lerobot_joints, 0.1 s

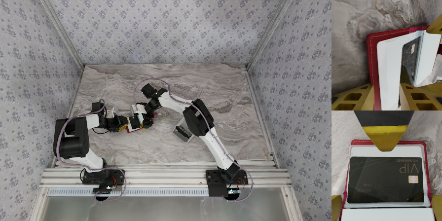R joints 44 141 114 -43 -38 -60, 311 149 27, -25 62 -74, 93 37 0, 92. L joints 6 92 36 -17 44 -22, 280 221 20, 28 -66 -70, 26 -65 72, 23. Camera -167 -1 955, 50 0 -87, 0 -100 0
{"right_j1.pos": 44.5, "right_j2.pos": 140.9, "right_j3.pos": 113.7, "right_j4.pos": -43.4, "right_j5.pos": -38.0, "right_j6.pos": -60.1, "right_grip.pos": 99, "left_j1.pos": 5.6, "left_j2.pos": 91.9, "left_j3.pos": 35.6, "left_j4.pos": -17.4, "left_j5.pos": 44.4, "left_j6.pos": -22.0, "left_grip.pos": 25}

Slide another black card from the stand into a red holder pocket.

{"right_j1.pos": 44.8, "right_j2.pos": 141.8, "right_j3.pos": 114.0, "right_j4.pos": -42.8, "right_j5.pos": -38.4, "right_j6.pos": -60.2, "right_grip.pos": 100, "left_j1.pos": 5.7, "left_j2.pos": 92.8, "left_j3.pos": 35.6, "left_j4.pos": -18.2, "left_j5.pos": 42.8, "left_j6.pos": -21.3, "left_grip.pos": 25}
